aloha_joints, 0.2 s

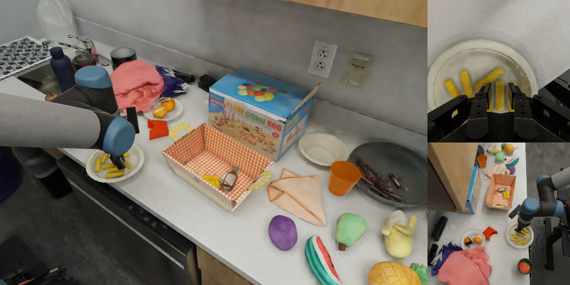R joints -174 -83 125 -132 -90 44, 432 177 42, 1 0 -100, -62 -78 -1, 25. Camera 105 -404 672, 60 43 -68, 58 -82 0
[-3.044, -1.446, 2.174, -2.303, -1.569, 0.772, 0.29]

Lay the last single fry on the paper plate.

[-3.046, -1.521, 2.090, -2.137, -1.571, 0.772, 0.71]
